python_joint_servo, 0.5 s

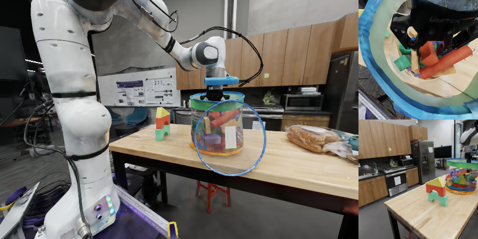R joints -11 -4 -16 -120 0 117 -57, 471 -251 191, -1 1 -100, 48 -87 -1, 60. Camera -163 -468 308, 81 55 -21, 55 -83 -4
arm.servo_j([-0.200, -0.069, -0.287, -2.093, -0.006, 2.040, -0.988])
arm.gripper.move(0.060)

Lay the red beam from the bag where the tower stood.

arm.servo_j([-0.202, -0.047, -0.287, -2.123, 0.002, 2.097, -0.995])
arm.gripper.move(0.059)
